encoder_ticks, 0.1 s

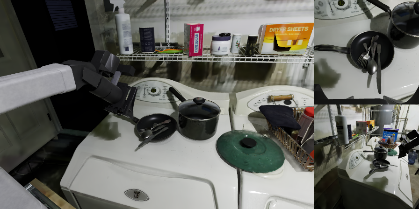R joints -1 83 79 -43 -1 -1, 369 -3 201, 68 0 -73, 1 -100 1, 53. Camera -14 -373 542, 74 44 -50, 49 -87 -5
2041,2989,2943,1560,2042,2037,53

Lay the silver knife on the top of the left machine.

2009,3175,3050,1545,2037,2036,45
